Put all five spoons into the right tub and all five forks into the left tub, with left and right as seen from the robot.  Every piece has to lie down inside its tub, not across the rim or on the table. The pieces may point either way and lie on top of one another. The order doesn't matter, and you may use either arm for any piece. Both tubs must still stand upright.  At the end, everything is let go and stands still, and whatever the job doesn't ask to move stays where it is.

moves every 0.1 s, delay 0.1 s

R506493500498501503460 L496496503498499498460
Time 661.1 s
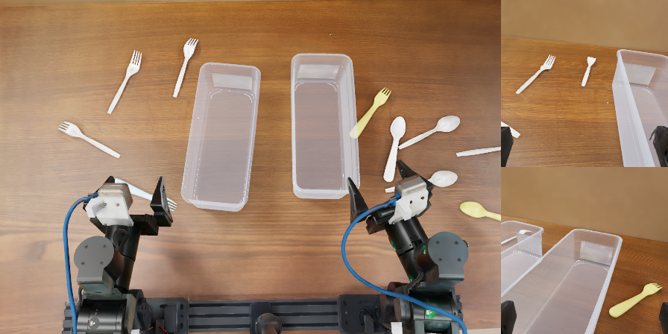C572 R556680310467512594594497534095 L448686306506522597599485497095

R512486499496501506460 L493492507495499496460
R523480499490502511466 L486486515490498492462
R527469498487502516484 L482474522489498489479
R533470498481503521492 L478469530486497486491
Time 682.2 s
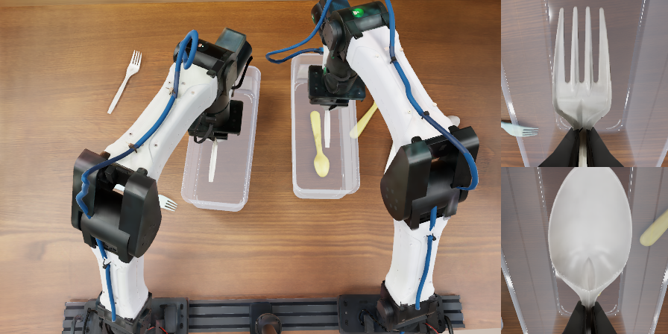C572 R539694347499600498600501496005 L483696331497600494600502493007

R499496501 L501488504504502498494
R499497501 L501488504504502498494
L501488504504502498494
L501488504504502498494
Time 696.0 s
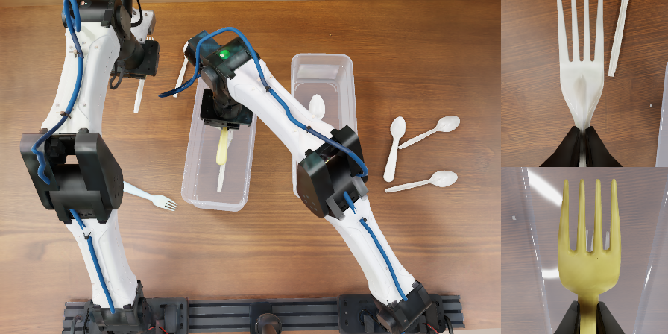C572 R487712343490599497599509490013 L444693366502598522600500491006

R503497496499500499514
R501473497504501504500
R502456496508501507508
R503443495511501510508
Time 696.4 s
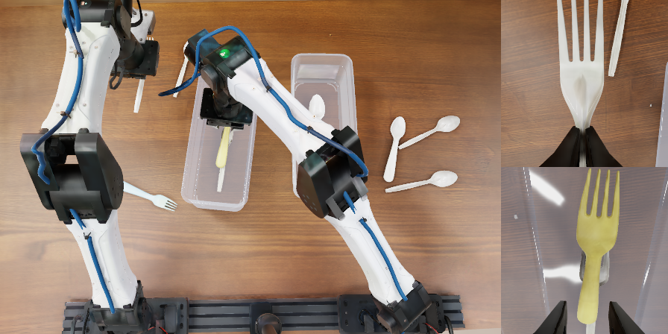C572 R487709343489599499599511490030 L444693366502598522600500491006

R503452495507501506500
R504473494
R510491493496502498500
R515495494497503498500
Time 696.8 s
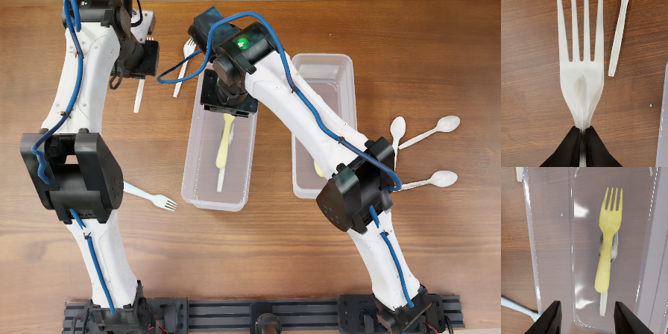C572 R487690343479597511597522491035 L444693366502598522600500491006

R536499496496508496500
R556498496495512495500
R577502503493518494500 L508489495502500500495
R588510507491521492500 L515479490504500500495
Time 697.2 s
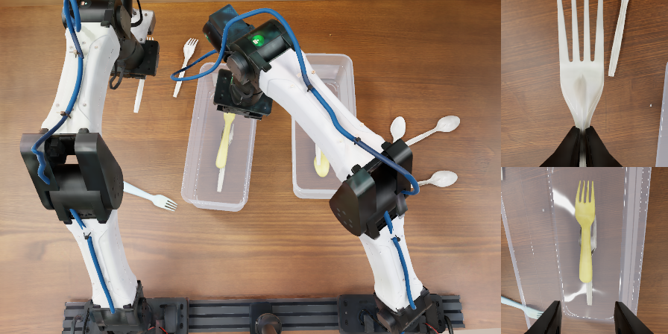C572 R500687342483598509596519481035 L444693366502598522600500491006

R592517504489522490500 L537478476505500500495
R592520500487522490500 L554484466504500499495
R592516496488522491500 L568499456
R592510495490522493500 L571512453497497499495
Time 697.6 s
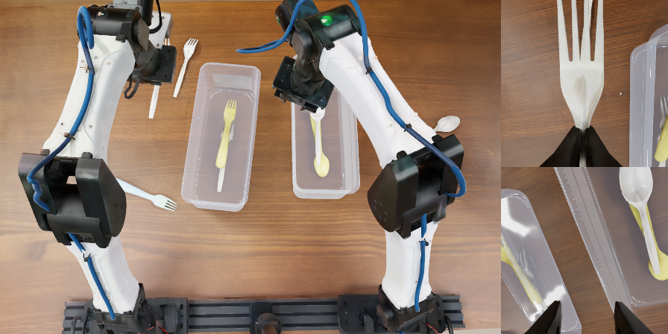C572 R525689346491599504591510459035 L457685358504596528599500488006

R591509494492521494500 L566519454494495501495
R590510494493521495500 L561520457494494502495
R589514493494520496500 L543517468496493502495
R589517492494519496500 L528513477497493502495
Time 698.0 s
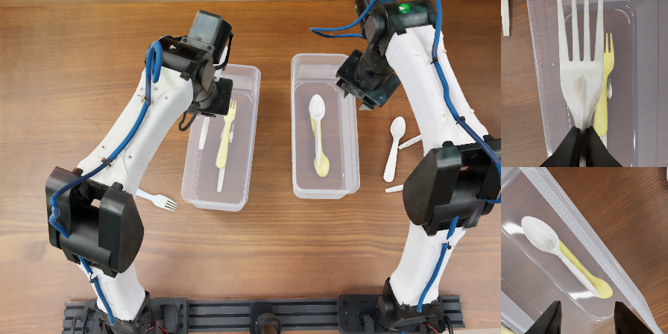C572 R555690348496600501576504436035 L482689343504597523599499485006

R587522493495518497500 L511508489499494502495
R586526495496518498500 L501505496500495502495
R581534493496517498500 L497505498500496502495
R576542492494516499500 L498505498
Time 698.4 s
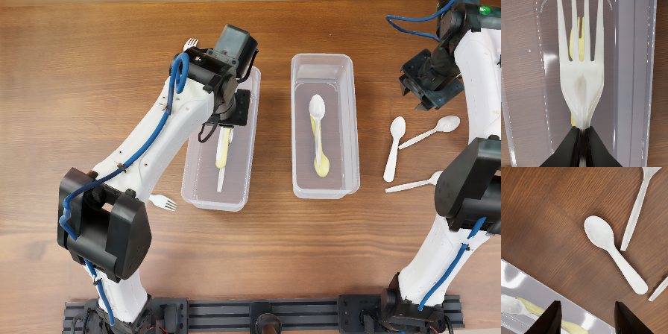C572 R589692351499600507555506417035 L487691340503598522599499490006

R555545490491511500500 L498505497
R537543489490507502500 L499504498
R518531491492502502500 L500502499
R507523493494500502500
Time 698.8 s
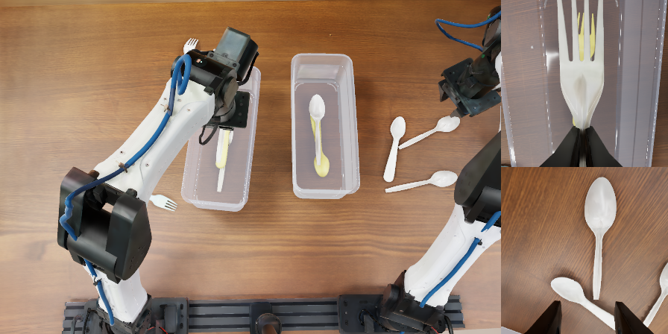C572 R604699350501600504545503411035 L486692339501598521600501491006

R503520494494499501500
R503519494494499502500
R503519493494499502500
R503519493494499502500
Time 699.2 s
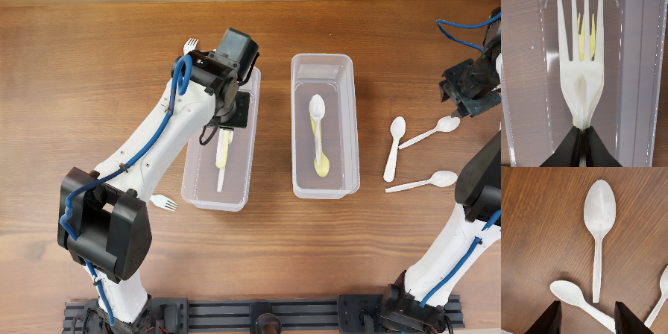C572 R604700350501600504545503411035 L486692339501598522600501491006

R502517494495499501500
R501511495496500501500
R500507496
R500505496
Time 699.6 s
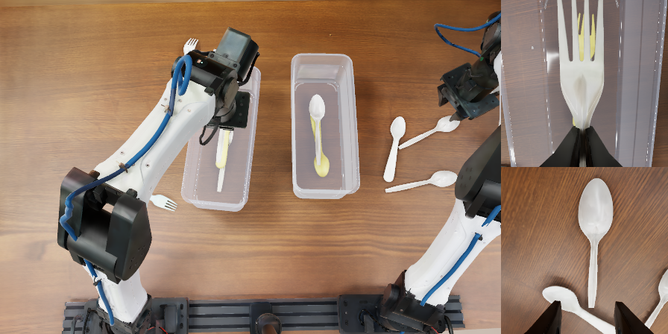C572 R605703349500600500546500411035 L486692339501598522600501491006

R500503496
R500502497
R499501498
hold
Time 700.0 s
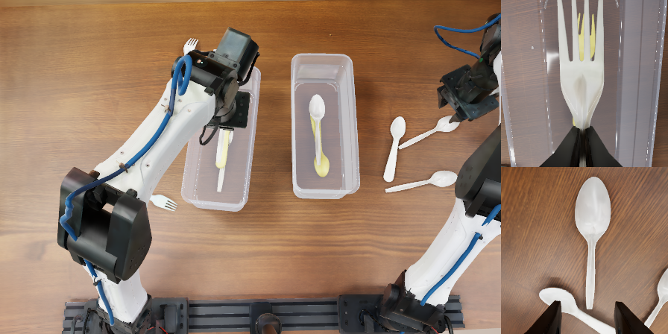C572 R605704349500600499546500411035 L486692339501598522600501491006

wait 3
R499508499 L499510495
R499516499 L498520490
R498529498 L496537478
R498536498 L495549470
R497536496 L494553470
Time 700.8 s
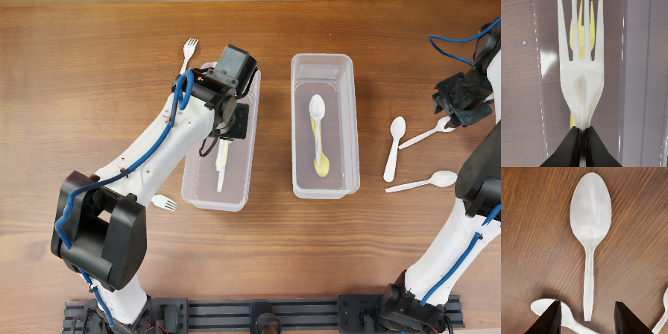C572 R605711348500600499546499411035 L486700336502597524600500490006

R497532497 L494551476497499501495
R498525499 L495540487
R498520500 L497532493
R499516502 L498522497
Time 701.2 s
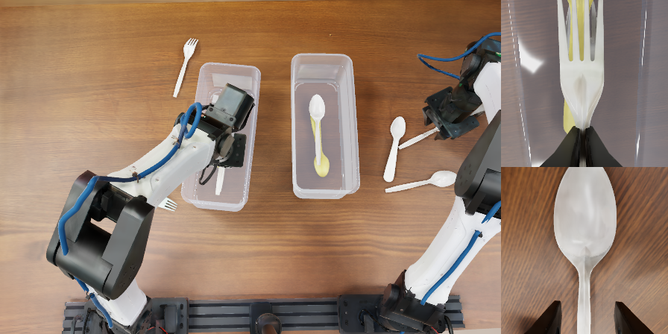C572 R604723346499600498546498411035 L485715329503597524600499490006

R499514503 L498519497497499502495
R499511503 L497517496496499503519
R499508502 L497515496496499503519
R499506502 L501498503500499501513
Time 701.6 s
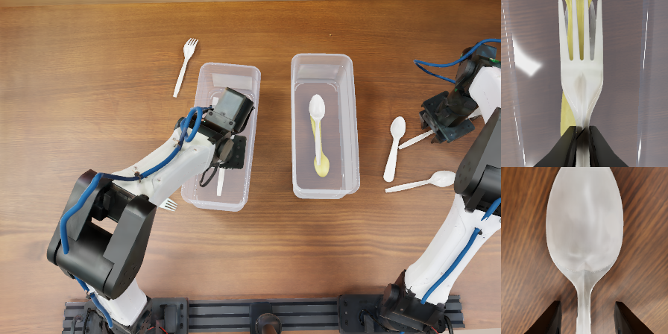C572 R604726346499600498546498411035 L485716329504597525600499490017

R499506502 L505481510503499498500
R499506502 L505456511504499498500
R499506502 L506432513505499497500
R499506502 L505429511504499498511
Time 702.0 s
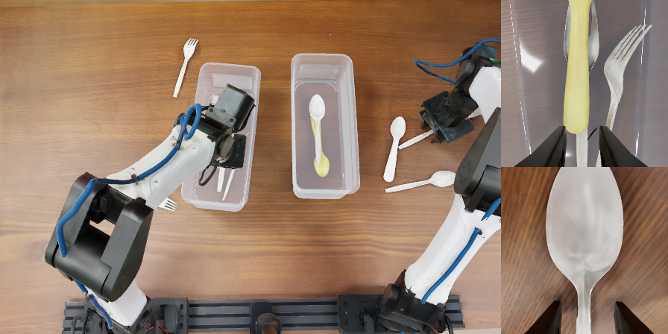C572 R604726346499600498546498411035 L485711329503597524600500490024

R499506502 L502441506501499499511
R499505502501500500465 L498469503498499501505
R499504502501500500465 L497486505498500502500
R498503499499500500487 L491492524501501501500
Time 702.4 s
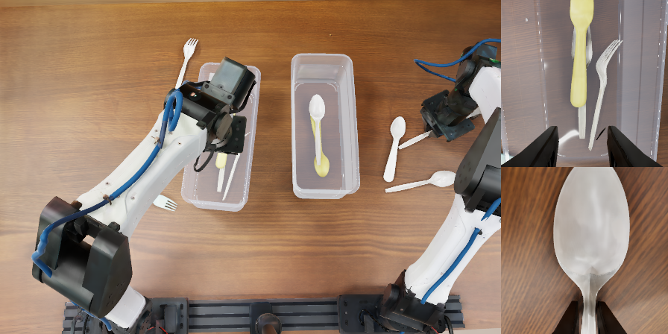C572 R604726347499600500546500411010 L485693329503597524600500490034

R498502498499500500494 L485493543503503500500
R501488505502500499494 L476495566505505500500
R503474511505500498494 L469500579505508500500
R505449516508500497494 L468500587506511500500
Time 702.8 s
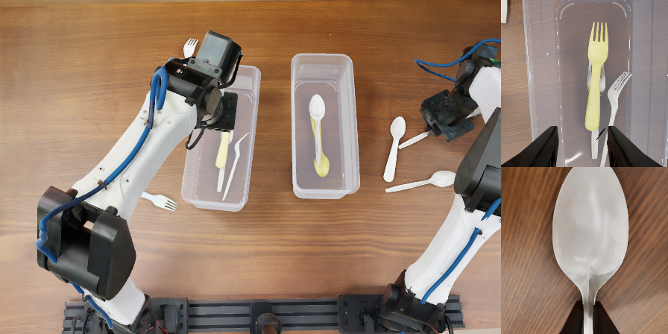C572 R604726347499600499546500411007 L480689343503595530600500490034

R507424521510500496494 L469499588508513499500
R505406520511499496494 L470504584506514500500
R502397516511499496494 L469510578504514500500
R486411505510492497494 L472532562500513500500
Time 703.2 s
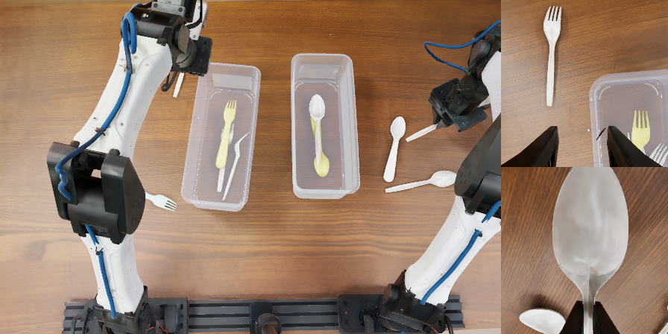C572 R604711347498600496546497411007 L469686372505592540599501483034

R471428498508486497494 L475551549497511500500
R446451494507474498494 L484556528495509500500
R429466498508465498494 L492552515494507499500
R418479494506459500494 L497533507497505499500
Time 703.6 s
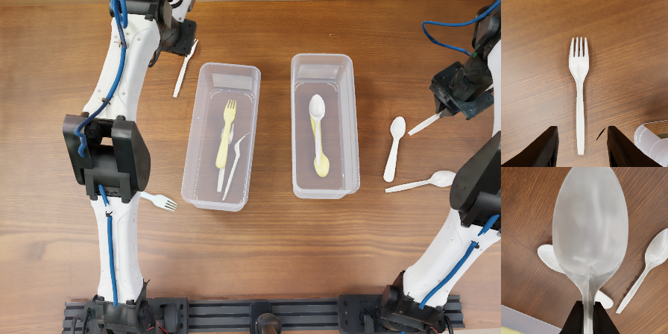C572 R594694344500600497559498419007 L461697386507592538597503476034

R417489492504457500494 L498521505498504498500
R417493492503456501494 L497518502497502498500
R417493491503456501494 L496519500496502498500
R421488493505459501494 L496519500496501499500
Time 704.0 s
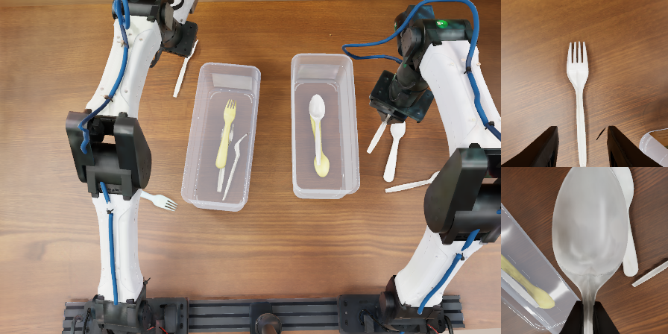C572 R566695340500600494589497454007 L461699388508592539596503474034

R426484494506461502494 L496519500496501499500
R446484496506471502494 L496517500496501499500
R462484499506479502494 L497512500
R480485504506488502494 L499503501
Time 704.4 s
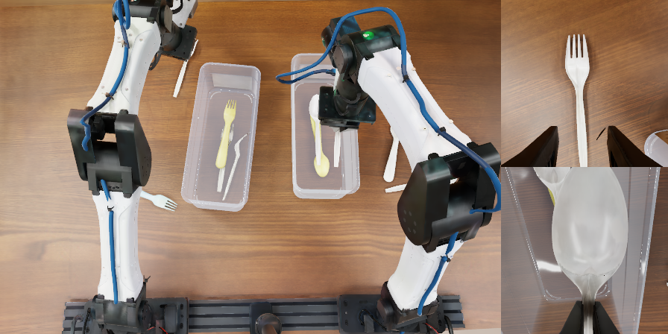C572 R543696336502600494600498491007 L460704387509593536596501473034

R489485507506494502494 L500495502
R493485508506497502494 L501493502
R493484508506497502494 L501496501
R493485508506498503494
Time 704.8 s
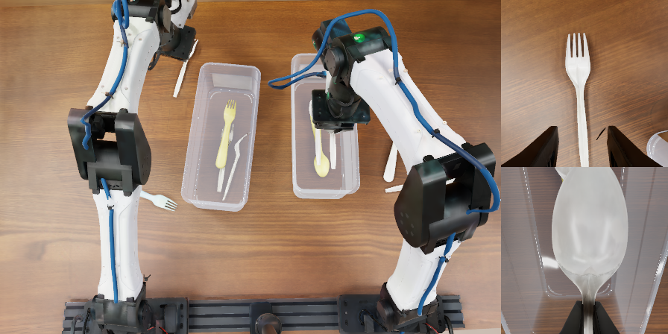C572 R541696335502600494600497497007 L460704388510593536596500472034

R492485508505498503494
R493487505504498502494
R495490502503499502494
R497494500
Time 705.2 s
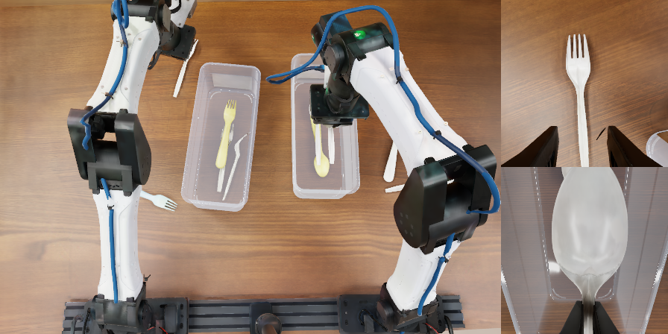C572 R540693338501600498600499499007 L460704388510593536596500472034

R499495499
R499495499
R499495500
R500496500
R500497500
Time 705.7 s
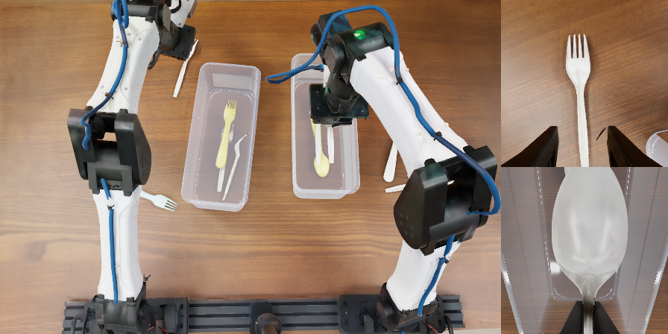C572 R540693338501600499600499499007 L460704388510593536596500472034

hold
hold
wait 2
R500511500 L500509500
R499521500 L499516500499499500500
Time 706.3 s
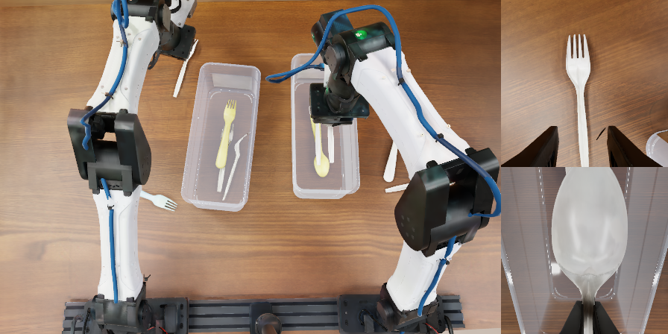C572 R539692338500600500600500499007 L460704388510593536596500472034

R499541496 L498532498497497500500
R501557491496500499494 L497546494494495500500
R501562488495500498494 L497551493493495501500
R501561487495500498494 L497548494494495501500
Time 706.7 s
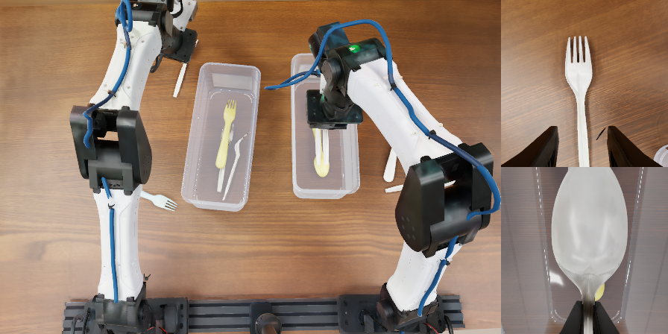C572 R539704340499600504600501499007 L460713389510593535597500474034

R502555487494500498494 L498536498496496501500
R503551486492500497494 L498529500497497501500
R503541487492500497494 L498523501498498501500
R503533487493500497494 L499518504
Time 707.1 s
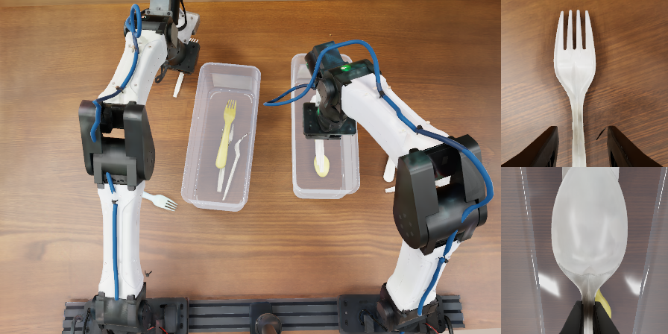C572 R538713339498600505600502499007 L460722388510594532597499475034

R503526488493500498519 L499513504
R503522488493500498519 L499510505
R500508495497500499513 L498511502
R498496502500500500500 L497513499
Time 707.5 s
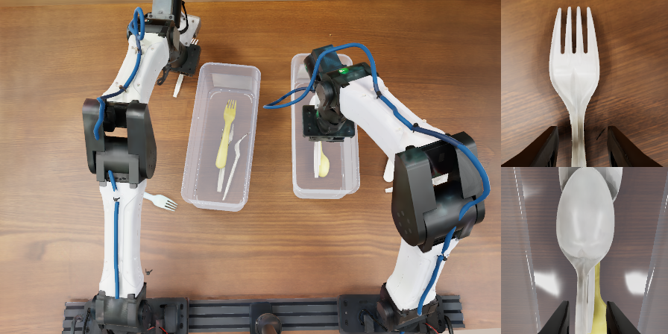C572 R538715339498600504600502499025 L460725390510594533597499475034

R497472504502500500500 L497514498
R496448508503500501500 L498514496
R498435504503501501511 L498514495498498501500
R501432500502501501511 L498514495498498501500
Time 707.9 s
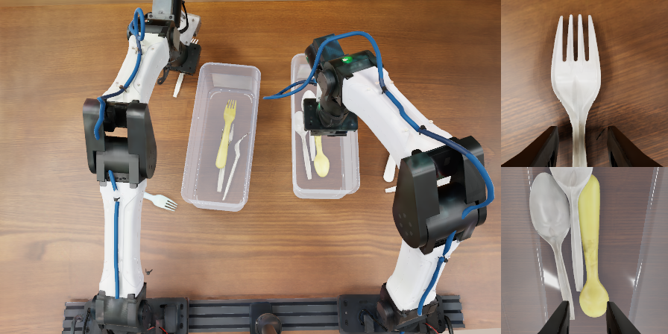C572 R538705340499600503600501500027 L460725391510593534597499475034

R515448489500509500506 L497514494497498501500
R527465483499516500500 L497514493497498501500
R548484479499530500500 L497512493497498501466
R564496479500542501500 L498511492496499501466
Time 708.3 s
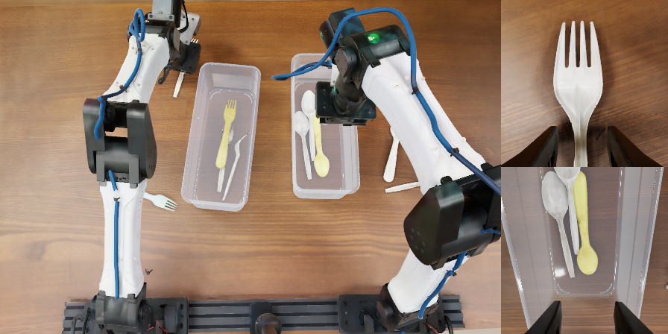C572 R543686336498600505600502492035 L460725392509593536597500477023

R576516473496550500500 L500509490495500500489
R577530473494553501500 L501507490495500500493
R577543472492554501500 L500486496500500499493
R576549470492554501500 L499465500503500499494
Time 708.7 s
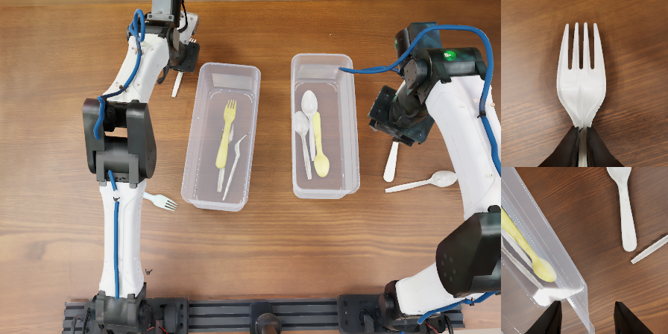C572 R572689328500600505579503439035 L459725392507593536597501477007

R570546470493551501500 L495441504511500498494
R565542470494548502500 L492416511519500497494
R547531476495537501500 L490398517521500497494
R531525480496527501500 L486388520519500498494
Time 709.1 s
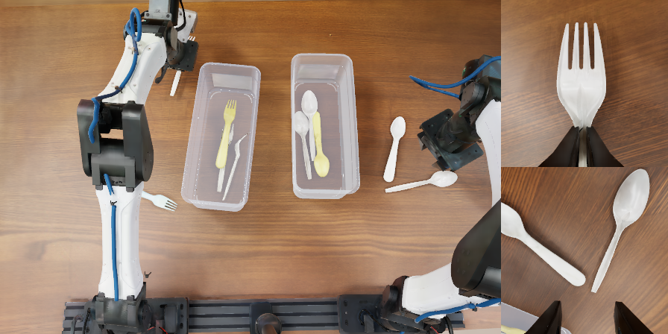C572 R593699322501600502544502410035 L459717391507591540597502478007

R514519487496516502500 L492396504514500498494
R505517489495509502500 L500404489512500498494
R501515491495506502500 L517424464507500497494
R500515491495504502500 L529439448504498497494
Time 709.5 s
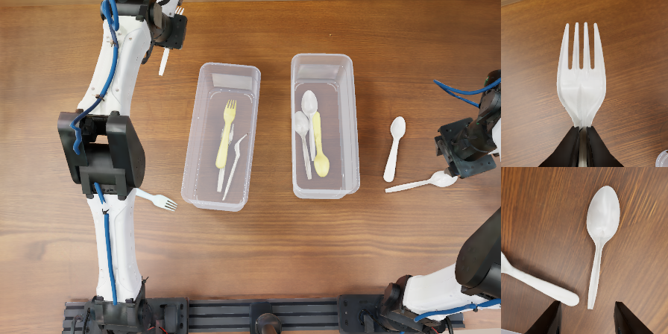C572 R598701320501600503530503405035 L456693389507588547598503480007

R500515491495503501500 L540460433498496497494
R500515491495503501500 L548475429494495498494
R501512493496503501500 L545483426495493499494
R501509496497502501500 L541485424497492499494
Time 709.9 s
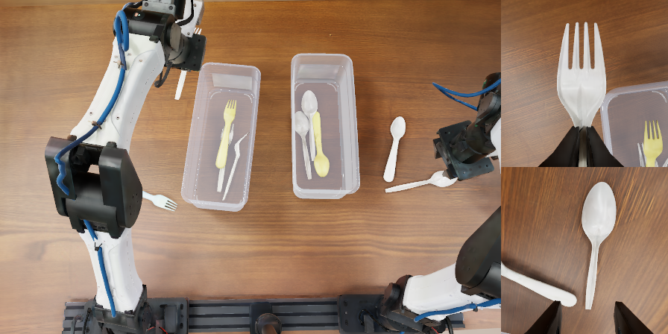C572 R598703319500600501528501404035 L470689369508592539598500480007

R501506498 L536488429500490499494
R500503499 L534491436502490499494
L524498454501490500494
L515504469500491501494
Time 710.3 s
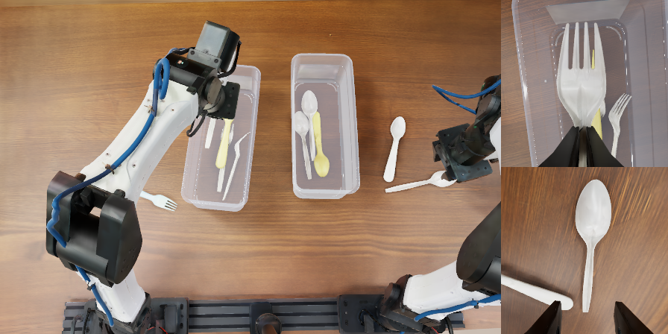C572 R598704318500600499527499404035 L486692343505595531599500484007

L505499486502493500494
L498491495504495500494
L498486500505497499494
L499484501505498499494
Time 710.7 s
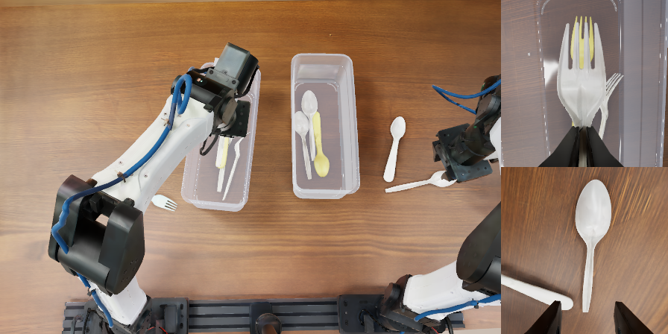C572 R598704318500600499527499404035 L487696339502596529599501489007

L500484500505499499494
L500484501505499499494
L500485500505500499494
L500490500503500499494
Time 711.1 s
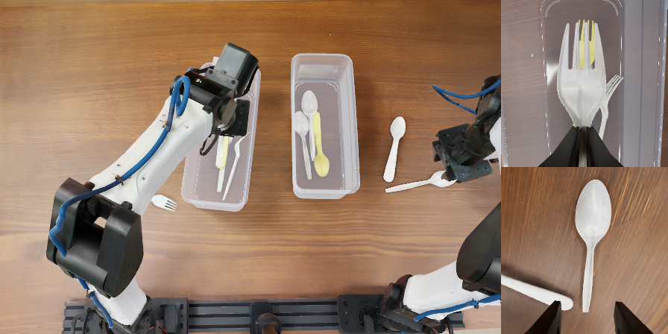C572 R598705318500600499527499404035 L486693339502595532600501491007

L500496500
hold
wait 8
R499508499 L500511499
R498516498500501500500 L500521499
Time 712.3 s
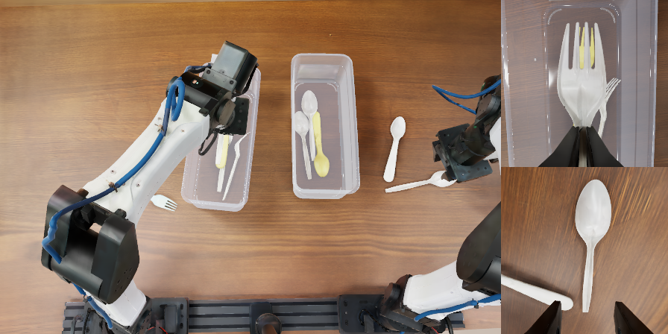C572 R598705318500600499527500404035 L486692339502594534600501491007

R495530495499503500500 L498539497499499500494
R493538494499504501500 L497550496
R493538493498504501500 L496556494497498501494
R493533494498504501500 L496557495496497502494
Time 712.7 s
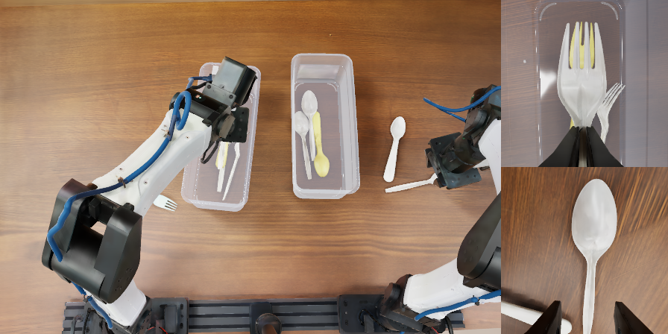C572 R598715317500600500525500403035 L487702339504593536600500491007

R495524497499503501500 L496548495496497502494
R495519499 L496539496497498501494
R496515500 L497525498
R496514500 L497517498
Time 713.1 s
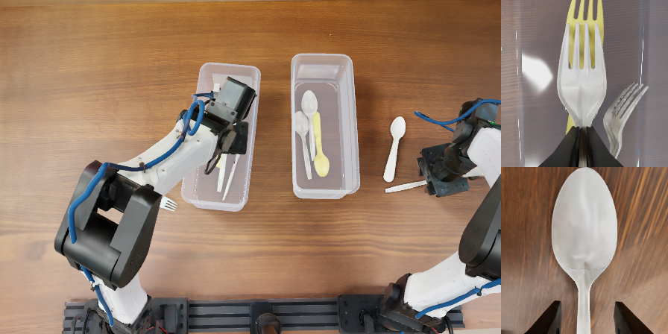C572 R597724316500600499522499402035 L486716338503594535600500493007

R496510500 L497511499498499501518
R496508500 L497508499499499501518
R496507500 L501490505502499499513
R496507499 L504473512506499497500
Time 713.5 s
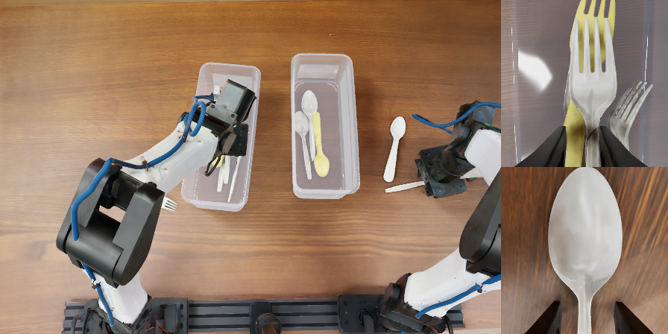C572 R597726316500600500522500402035 L486717338503594535600500493023

R495507498 L505446514507499496516
R495507498 L507419517509499495516
R495507498 L501409512508496494507
R495507498 L494416504505493494500
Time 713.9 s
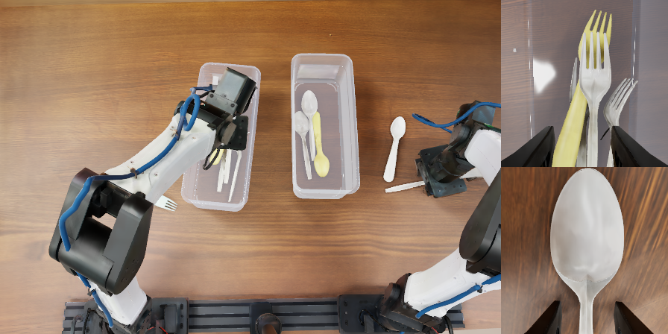C572 R597726316500600500522500402035 L486704339503594535600500493039

R495506498498500501465 L474444489498482492500
R495505498498500501465 L460465481494471489500
R494501498498500501488 L442483473489458486500
R494500498498500501494 L435494467486449484500
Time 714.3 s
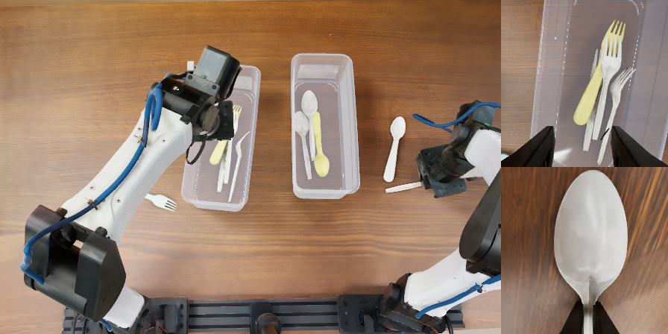C572 R598726316501600500522500402007 L477688333501595530599496512039

R498485506503500499494 L432515460483445486500
R502469516508500497494 L434529458482443487500
R503442519510500497494 L439540459482445490500
R505417525512500496494 L443543462484447492500
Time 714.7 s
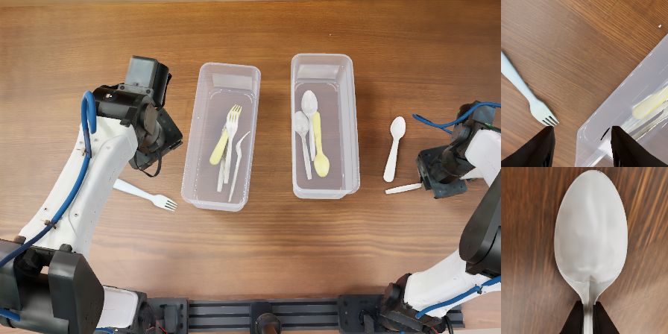C572 R597724315500600499522499402007 L453693320497599513576494565039

R504409522511500496494 L460532472489459495500
R501415513506500498494 L473522482493470496500
R488438508502494500494 L488511493498483497500
R478456511501488500494 L495507496499490497500
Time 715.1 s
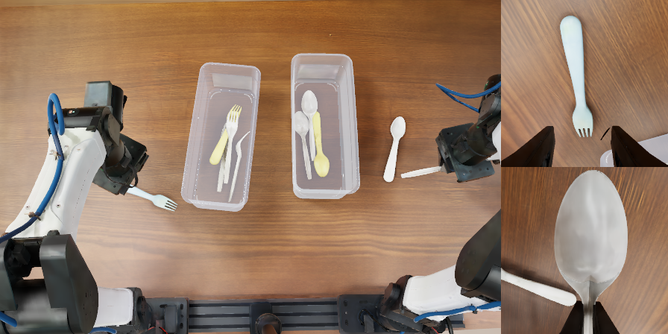C572 R598700318500600500522500402007 L439703310498600499543502590039

R457471523502473499494 L499505498499495497500
R442480534503462499494 L500503499499497498500
R430485545504452499494 L499503499499497498500
R425489547503447499494 L499503500499497498500
